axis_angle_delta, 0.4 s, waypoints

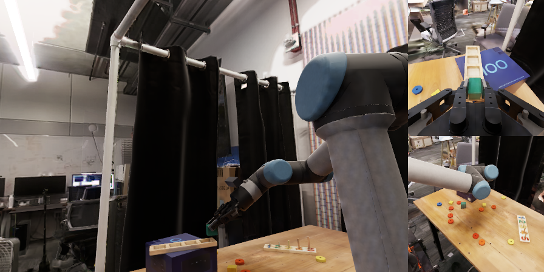R 575 151 185, 17 80 -58, 98 -21 0, 22. Camera -144 500 369, 90 -41 15, -41 -91 -5

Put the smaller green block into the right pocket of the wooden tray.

position: 0.3 2.1 -0.4; rotation: 0.01 0.01 1.00 3.0; gripper: 0.0
